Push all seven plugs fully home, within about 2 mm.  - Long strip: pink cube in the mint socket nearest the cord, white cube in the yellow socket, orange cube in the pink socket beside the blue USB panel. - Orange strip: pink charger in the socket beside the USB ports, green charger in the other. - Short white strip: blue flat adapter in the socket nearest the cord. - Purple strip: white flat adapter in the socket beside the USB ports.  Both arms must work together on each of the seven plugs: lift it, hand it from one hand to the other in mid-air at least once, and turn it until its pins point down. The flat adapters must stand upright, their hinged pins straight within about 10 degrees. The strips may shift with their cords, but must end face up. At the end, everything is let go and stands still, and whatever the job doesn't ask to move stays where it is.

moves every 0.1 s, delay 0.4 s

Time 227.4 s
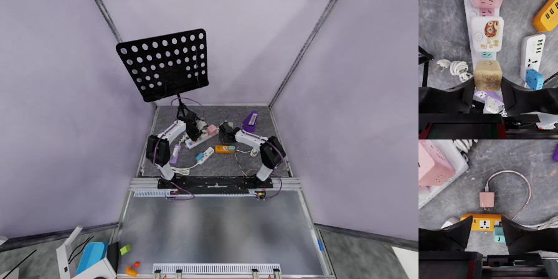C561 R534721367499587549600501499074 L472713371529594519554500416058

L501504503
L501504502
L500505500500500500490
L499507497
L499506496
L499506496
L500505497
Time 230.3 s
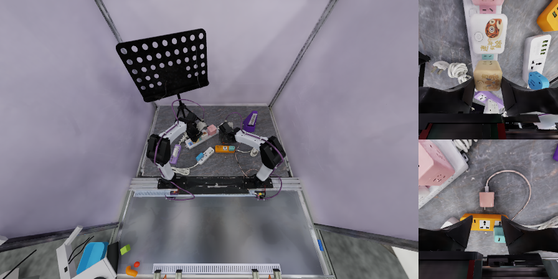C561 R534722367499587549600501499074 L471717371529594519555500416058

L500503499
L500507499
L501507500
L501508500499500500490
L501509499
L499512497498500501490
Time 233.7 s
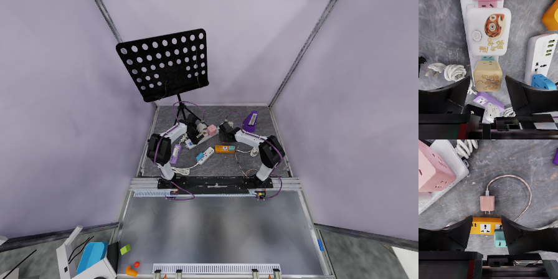C561 R534723370499586551600502498074 L471721371529594520555501416087

R497519505 L502465502501500500500
R497516503 L501471500
R497515502 L500475499501500500500
R497515501 L501477500502500499500
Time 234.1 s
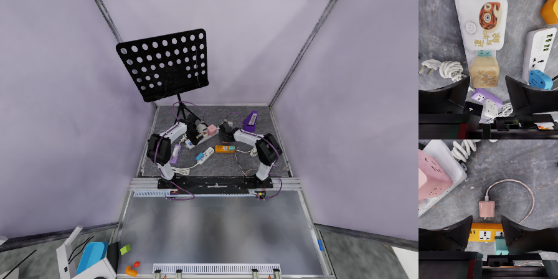C561 R534727373499586551600502498074 L470720369527595515554498416087

R497515500498498500500 L502476502503500499500
R498515500497498500500 L502475504504500499500
R498515499497498499500 L503474505505500498500
R498514500497498499500 L502475504505500498500
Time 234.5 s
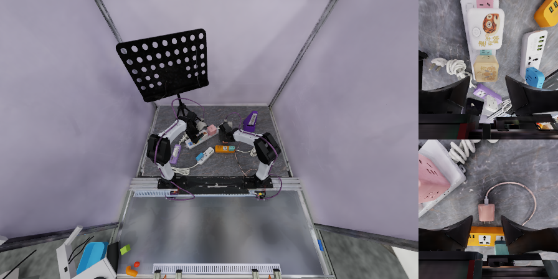C561 R534729375499585552600502498074 L471715369527595515554498416087

R498514499497498499500 L502478502504500499500
R499514499497498499500 L502480502503500499500
R498512499497498500500 L502481502503500499500
R499511499497498500500 L501483502503500499500
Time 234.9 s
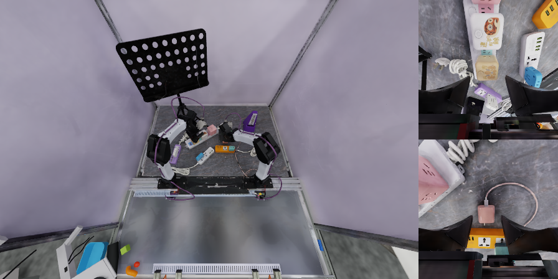C561 R534731375499585552600502498074 L471712370527595516554498416087

R499511498497498499500 L501484501503500499500
R498511498497498499500 L501485501503500499500
R497511498497498500500 L501489501
R497511498497498500500 L500494500
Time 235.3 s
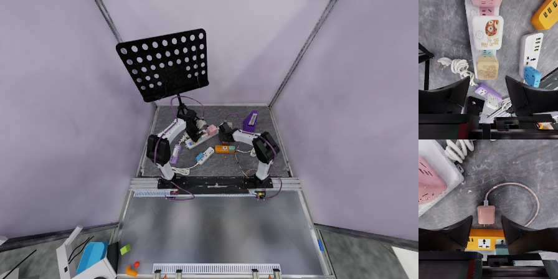C561 R534732375500586552600502498074 L471711371528595517554499416087

R497509498497498500500
R497505499 L499503499
R497500500 L500503500
R498498501 L500503500
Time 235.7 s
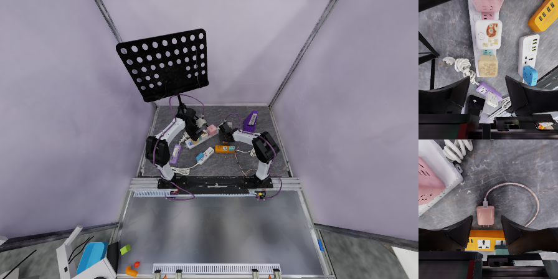C561 R535733375500586551600501498074 L471707371529594520554501416087

R498498501 L500503500
R499498501 L500503500
R499498502 L500503500
R499498502 L500503500
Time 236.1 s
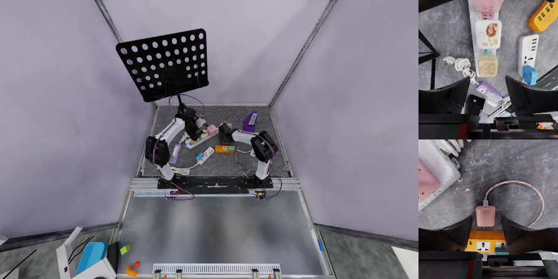C561 R535735375500587549600501499074 L471707371529594519554501416087

R499498502 L499502501
R499498502 L499502501
R499498502 L500502500
R499498502 L500502500
R499498502 L500502500
R499498502 L499502501
R499498502 L500502500
R500498501 L500502500
R500498501 L500502500
L499502500
L500502500
R500499500501500500460 L505501494496501497500
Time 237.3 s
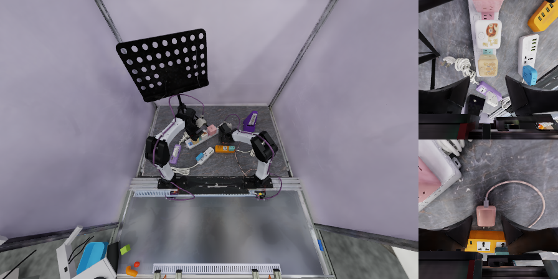C561 R534735375499587549600501500074 L471707371529594519554501416087

R500499501501500500460 L511500488492502495500
R500499501501500500466 L519496487489503491493
R500499501501500500487 L526491486487504488493
R502500497499500499488 L531485489487504486489
R505502494497500498488 L534481488487505485494
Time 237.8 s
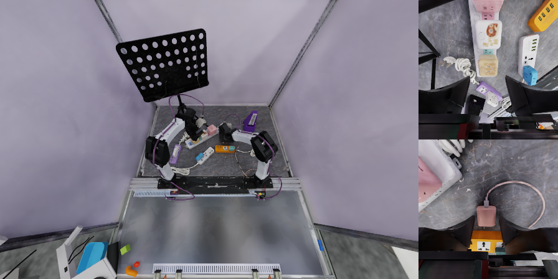C561 R534735375499587549600501500053 L471707371529594519554501416087

R505494493497500497490 L534481486486505485491
R506485492497500497490 L534482484486505485494
R506472494498500497490 L534482483485505485491
R504461498500501498490 L533481482485505484494
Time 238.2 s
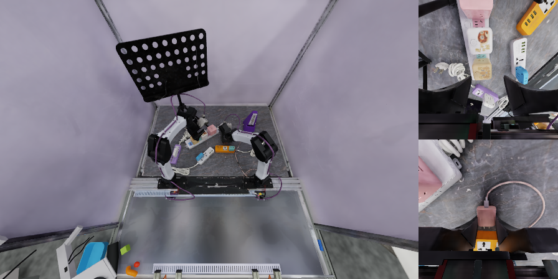C561 R534735375499587549600501500042 L477706370536593510552489415077

R501451506506500500490 L534480483485505484491
R499448512511500501490 L533480483485504484494
R499450503517499500490 L534479483484505484490
R498452493522497499490 L534479483484505484494
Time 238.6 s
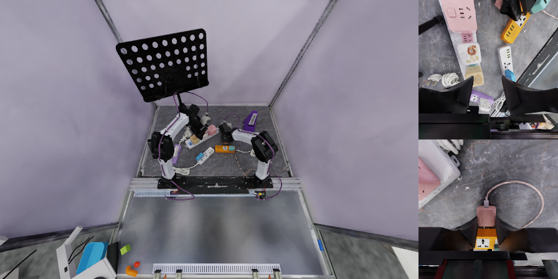C561 R535733374501589546600499500042 L485703369547588500546475415067

R498456484525496498490 L533478483484505484491
R497463477526494498490 L532478482484505484495
R497469479527495498490 L532476482484505484500
R499472482528496498490 L533476483484505483500
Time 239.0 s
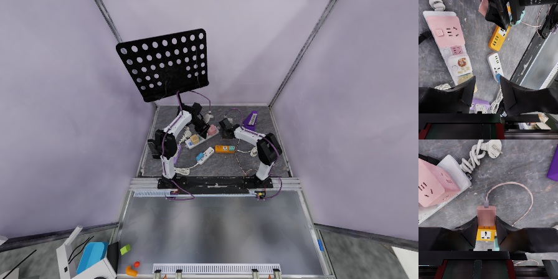C561 R534719377498583555600502500042 L494699367557582489539462416057

R499472482528496498490 L533476483483504483500
R499469483529497499490 L533475483483504483500
R498468484528497500490 L533477487485504484500
R499471486526498500490 L532478490488503485500
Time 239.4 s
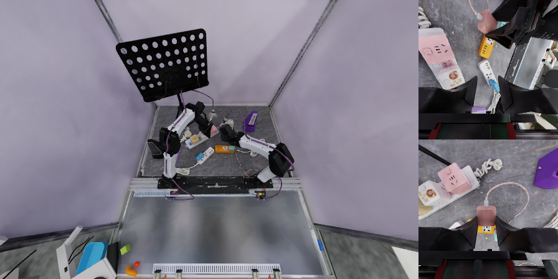C561 R532708370493568573600501508042 L502696366565573478530449419051

R500475489521499500490 L527480491490503487500
R501482491517500500490 L523484489491502489500
R502487492514500500490 L520486490492502491500
R503491491511500500490 L517489490493502492500
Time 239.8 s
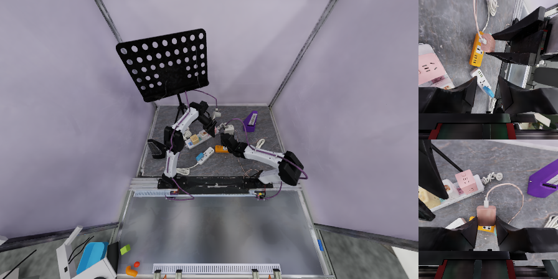C561 R530701363487549586599498516042 L511693364572562469520439424051

R503493491509500500490 L516491491494502493500
R502493492508500501490 L514491492495501493500
R502496492507499501490 L513491492496501494500
R502499491505499500490 L511493490495502495500
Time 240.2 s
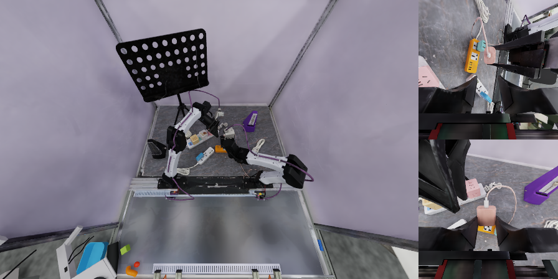C561 R529697360485536592598495518042 L516692363575556465515434427051

R502500492504499500490 L509494488495502496500
R502499494503499500490 L506494489494502496500
R503500495 L505494491494501496500
R503501496 L503493492495501496500
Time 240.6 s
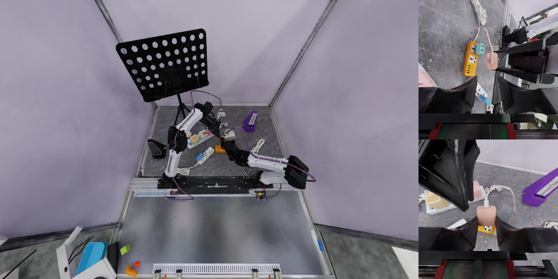C561 R529696358483531594598494519042 L519692362576554464513433427051

R503501496 L503494493495501496500
R503502496 L503494492495501496500
R502501497 L503494493495501497500
L502495494496500498500
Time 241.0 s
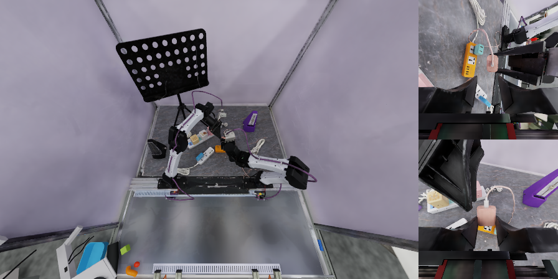C561 R528695357482529594598494521042 L520692361576554463512433427051

L501496496
L500498497
hold
hold
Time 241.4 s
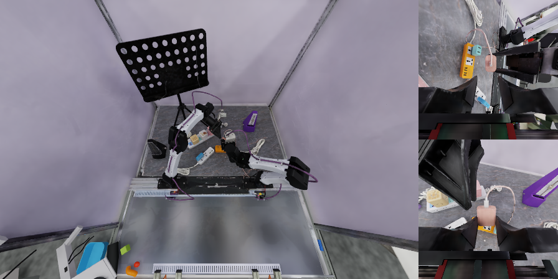C561 R529696356482528594598494521042 L521691360577551461510430429051

hold
hold
hold
hold
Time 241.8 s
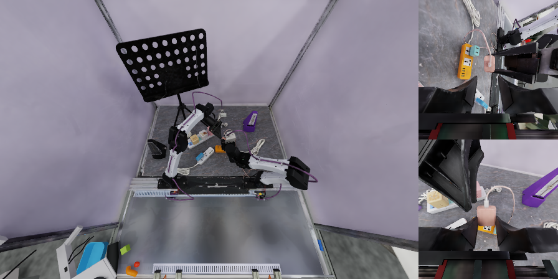C561 R529695356482527595598494520042 L521691359577549460510428431051

L499498501
L499498501
L499498501
L499498501
L500498501
L500498501
L500498501
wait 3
L504499503503499500500
L508500505504499500500
L513501503505499500500
L517502501506499499500
L518504499505499499500
L515506498504499499500
L511507499503499500500
L508508500
L507508500
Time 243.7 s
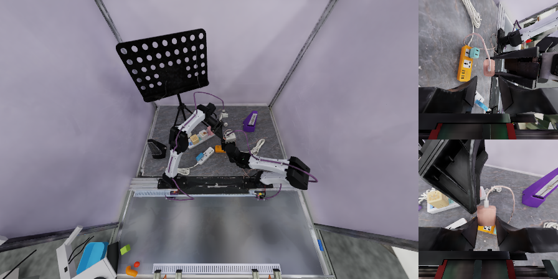C561 R529695356482527595598494520042 L525691359577550461510429430051

L507508498
L506506498502500500500
L505505498
L504504498502500500500
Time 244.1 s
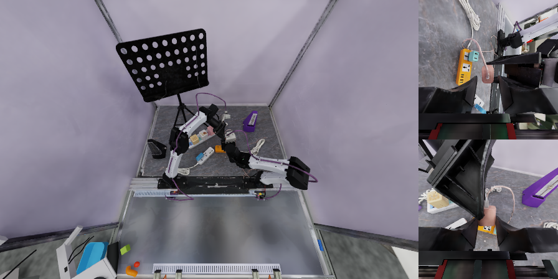C561 R529695356482527595598494520042 L528693357577550461510430430051

L502504499
L502503500
L501502501
L500502501
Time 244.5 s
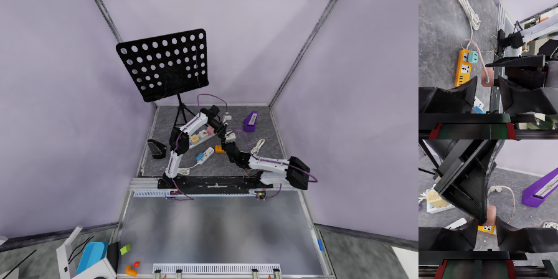C561 R529695356482527594598494520042 L530694356577550461510430430051

L500502501
L500502501
L501502501
L501502501
